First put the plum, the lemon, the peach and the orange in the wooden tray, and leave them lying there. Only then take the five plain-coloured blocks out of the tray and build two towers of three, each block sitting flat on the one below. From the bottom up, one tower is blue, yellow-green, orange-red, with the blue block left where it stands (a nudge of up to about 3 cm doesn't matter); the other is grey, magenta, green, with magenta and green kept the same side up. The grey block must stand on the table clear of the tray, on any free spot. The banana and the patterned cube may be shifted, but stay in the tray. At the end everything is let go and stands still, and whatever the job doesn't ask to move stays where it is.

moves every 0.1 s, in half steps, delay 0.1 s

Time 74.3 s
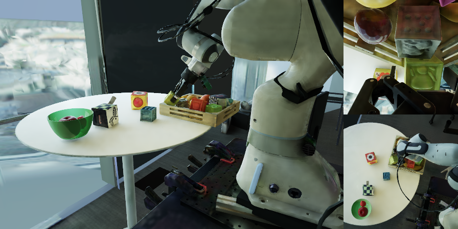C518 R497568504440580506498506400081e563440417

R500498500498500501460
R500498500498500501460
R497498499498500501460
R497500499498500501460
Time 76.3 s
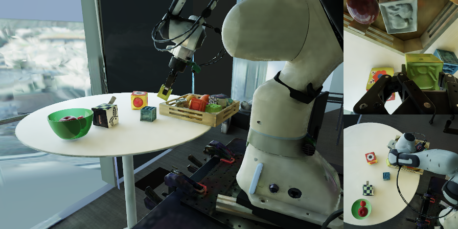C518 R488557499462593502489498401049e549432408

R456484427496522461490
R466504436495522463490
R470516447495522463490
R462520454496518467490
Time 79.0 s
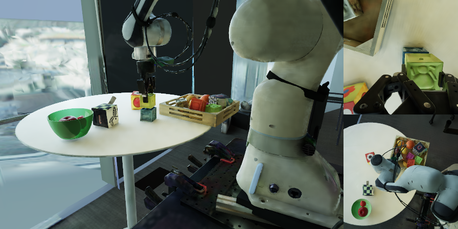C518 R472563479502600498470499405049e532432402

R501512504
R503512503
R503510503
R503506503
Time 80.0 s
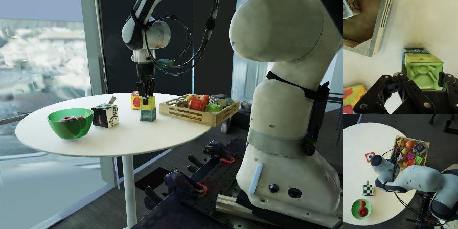C518 R472565480503600498470499405049e531433403

hold
hold
hold
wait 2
R500502500501500502524
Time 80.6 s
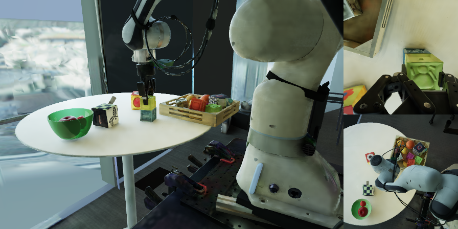C518 R473565480504600498470499405049e531433403

R500500500501500502524
R500500500501500502524
R499500498500500500516
R500500496500500500507
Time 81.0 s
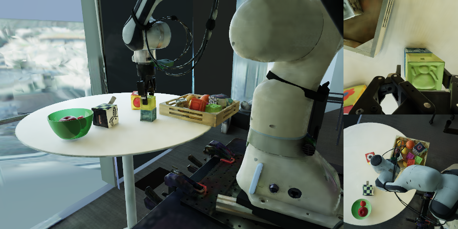C518 R473565480503600498470499405069e531433403

R500498496
R500498496
R500498496
R500498496
R500498496
R500498496
R500498496
R500470496496520500500
R501444497490538497500
R508418497484552497500
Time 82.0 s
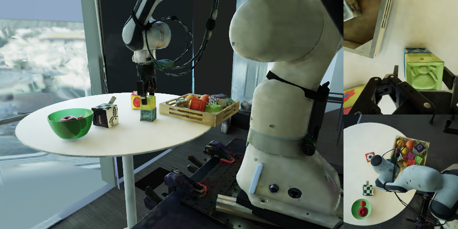C518 R473565480503600498465499406073e531433403

R515400499480560497500
R537412503480564497500
R559430504478566498500
R577464506478566498500
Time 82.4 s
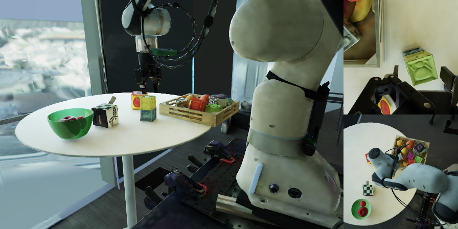C518 R476553481504599491440495420073e533430400

R585488505476568498500
R586504507477568500500
R583510505477568500500
R581512504477566500500
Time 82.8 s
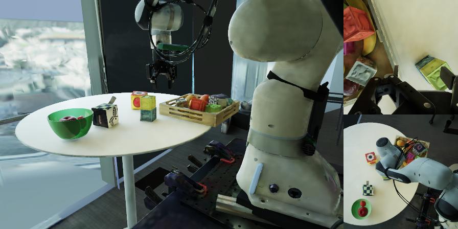C518 R490551483502598482416491446073e537429400

R578514503477566500500
R575516502475566501500
R574516505475566501500
R575516506477566500500
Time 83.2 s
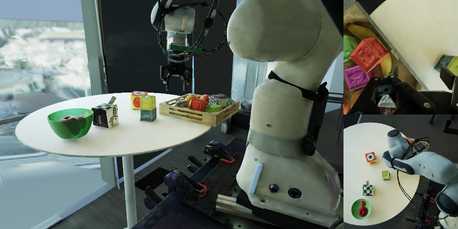C518 R504553485496596474403490478073e540430403

R574516509477568502500
R572514510477568502500
R572512510477566502500
R566510510477562502500
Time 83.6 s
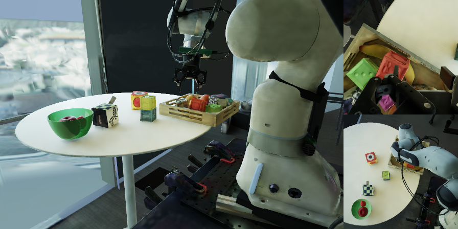C518 R518556486488594468401491513073e544431406

R557510511480558503500
R543506512482548504500
R533504513484540504500
R512500510487526505500
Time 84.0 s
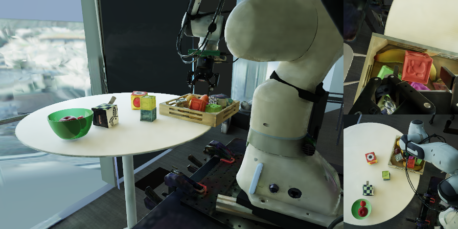C518 R530558487480592466409495541073e548432408

R497498510491516505500
R488496509494508507500
R483494506494504507500
R486494507495504508500
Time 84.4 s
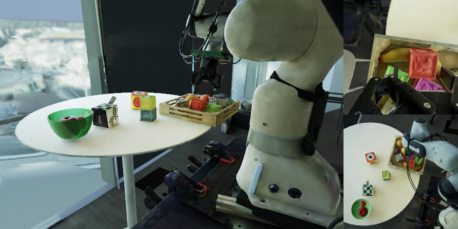C518 R532559488478591466412497548073e549433409

R485494506495502508500
R489496506496502506500
R496498506
hold
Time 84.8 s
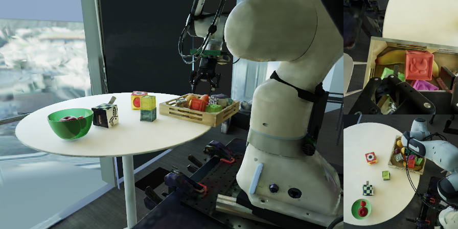C518 R530558488475590465413495549073e548433410

hold
hold
hold
hold
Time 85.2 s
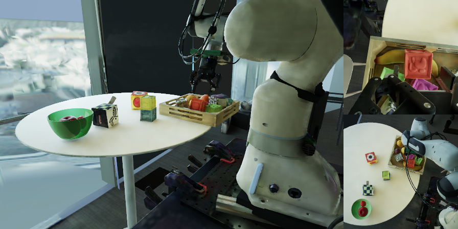C518 R531558489474590464414495550073e548434411

hold
R495518491
R491532486
R487544483
R488540485
R487538488
R488534492506498500500
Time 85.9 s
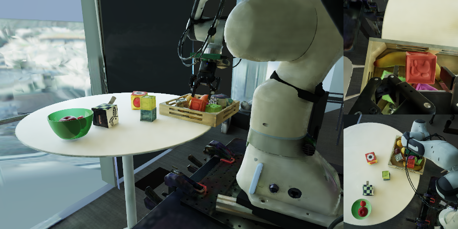C518 R530563487474589462414496550073e548435412

R488530492508498499500
R490528491508498499500
R490526491506498500500
R490526491506498500500
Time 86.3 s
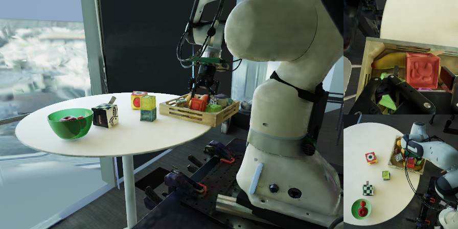C518 R529566486474589463413495550073e547436413

R491526493506498500500
R492524495506500500500
R493518494
R494512496
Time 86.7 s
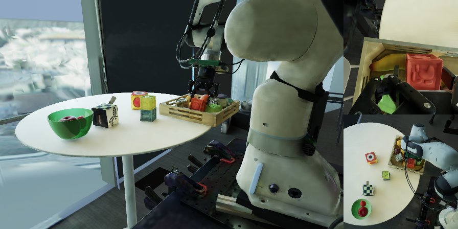C518 R528568485474589463413495550073e547436413

R495508498
R495508498
R495508498
R497506497
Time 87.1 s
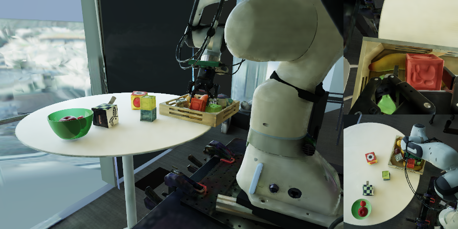C518 R528569485474589464413495550073e547436413

R497502497
R499496496
R499494498
R501492497
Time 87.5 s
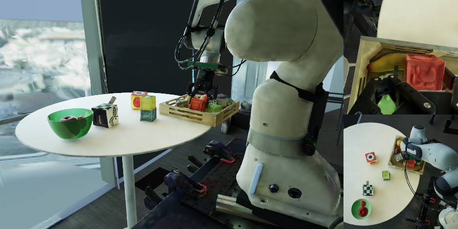C518 R527571485474590465413494549073e547436413

R501492497
R502496499
R502498499
hold
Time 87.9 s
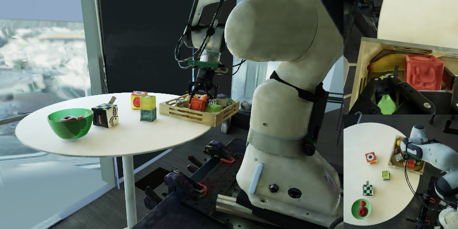C518 R527570484474590466413494549073e547436412

hold
hold
R501502502500500500460
R501502502500500500460
R501502502500500500460
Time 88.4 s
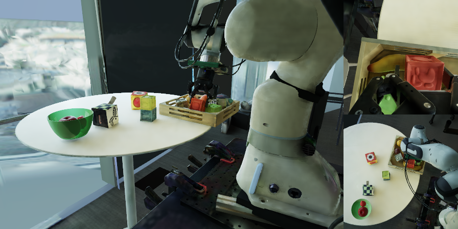C518 R527570484474590465413494549064e547436412

R501502502500500500460
R500502500499500498460
R500504500499500498460
R500502500499500498460
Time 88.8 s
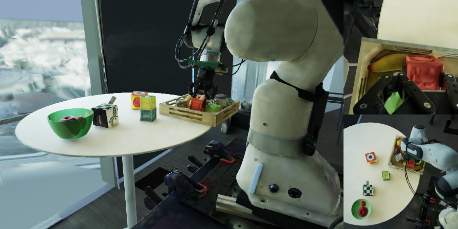C518 R527569484474590466413494549049e547435412

R500502500499500498460
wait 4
R498476501503498497490
R496448501509494495490
R480410499514492491490
R466378495519490487490
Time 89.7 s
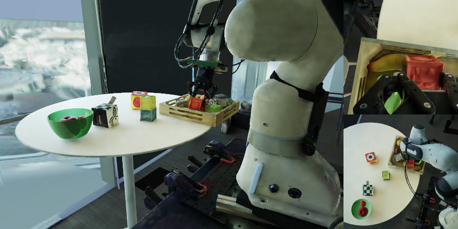C518 R527568485475591467412493548049e547434410

R431374485523490483490
R401382475525490482490
R373418468527490481490
R359450465527488481490
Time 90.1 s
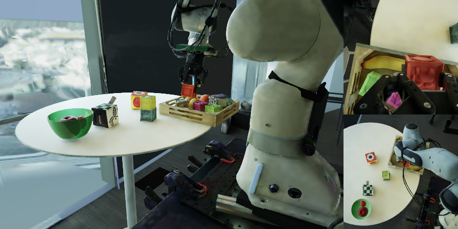C518 R515551486483595476409494542049e544427400

R357476465525488482490
R361490470525490482490
R380494481522492485490
R397494487521494488490
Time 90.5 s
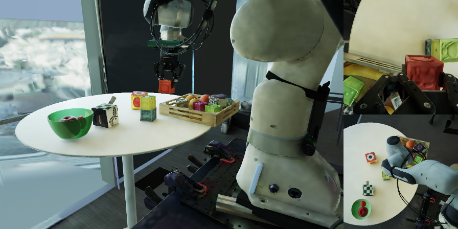C518 R490547480492599488406497534049e539425393

R419492496517496489490
R434494501515496490490
R449496506512498491490
R455498510510498492490
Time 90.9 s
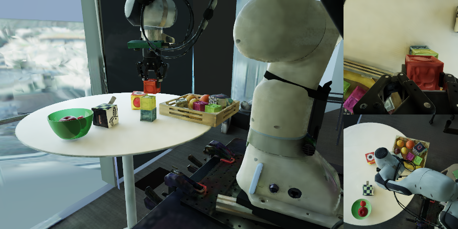C518 R476547477497600496405499530049e535425391

R471498513507500495490
R485498516505500496490
R495498517
R500498517
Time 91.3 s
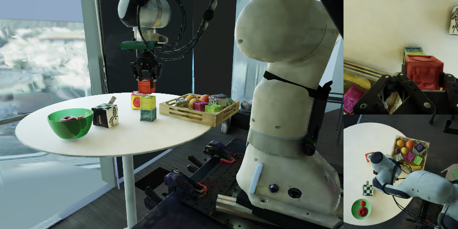C518 R472547477499600499404499529049e533425391

R499498515
R499498515
R500498513
R501498508
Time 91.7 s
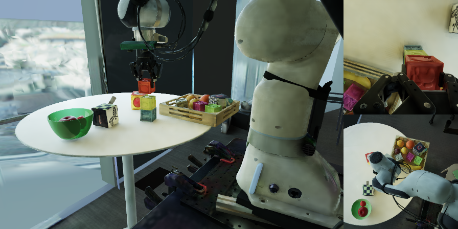C518 R472547478500600500404500529049e533425391

R501500504
hold
hold
hold
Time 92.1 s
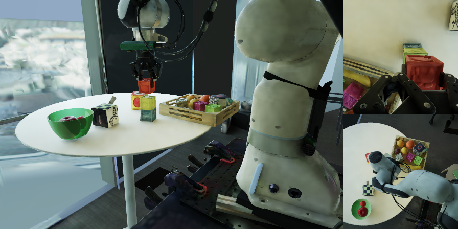C518 R472547479500600500404500530049e532426391

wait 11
R503504501498500501490
R503508501496500501490
R503510503
R499514503495500504490
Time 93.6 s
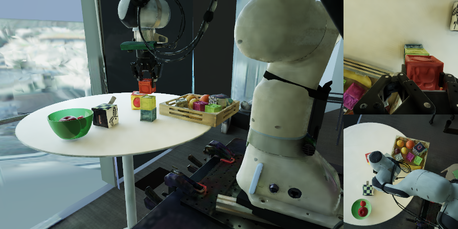C518 R472547479500600499405501530049e532426392

R497520503493500505490
R494518502493498505490
R492520501493498505490
R489520500494498507490
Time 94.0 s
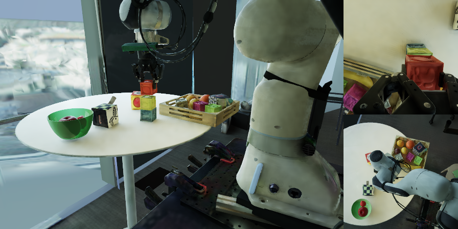C518 R474548479501600498405502531049e532426393

R487518500494498507490
R487518500496496506490
R488516502496496506490
R488514502498496505490
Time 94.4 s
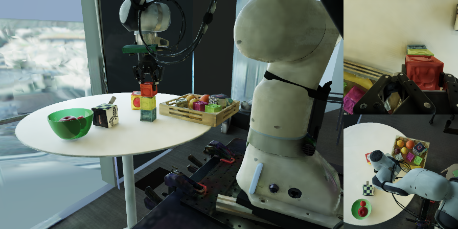C518 R474550479501600497405502531049e532427394

R488512502498496507490
R488510502498496507490
R489508504498496507490
R489508504498498507490
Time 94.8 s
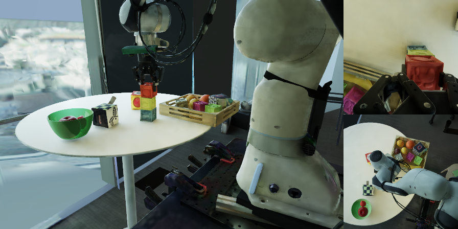C518 R474551479501600496405502531049e531427394

R489508504498498507490
R491506505500498506490
R493506505
R495504504
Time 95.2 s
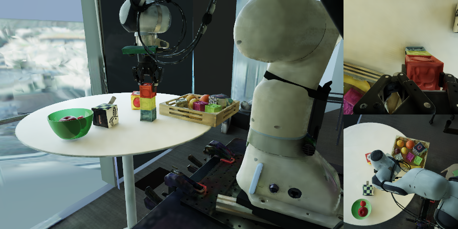C518 R473552478499600495405501530049e531428394

R497504503
hold
hold
hold
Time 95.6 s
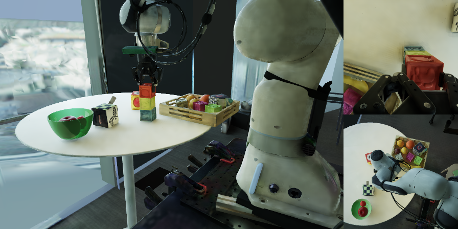C518 R472552479498600496405499530049e531428395

hold
hold
R502502499499500498524
R502502499499500498524
R502500499499500498524
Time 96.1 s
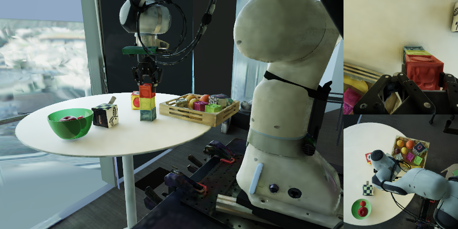C518 R472552479498600496405499530053e531428395

R502500499499500498516
R502496499500500500507
R502494499
R500494500
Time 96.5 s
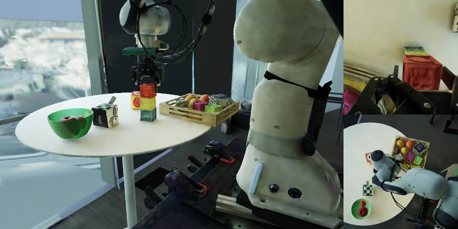C518 R472553479498600496405499530073e531428395

R500494500
R499494498
R501494497
R503496497
R503496497
R506470498499496496500
R506442498500492494500
R522410513498488488500
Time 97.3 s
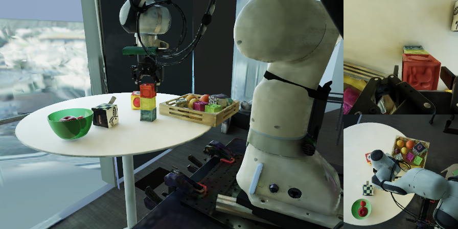C518 R472551480498600496404499529073e531428395

R541390530501484485500
R576416561501480480500
R604452585501480478500
R620508599499478479500
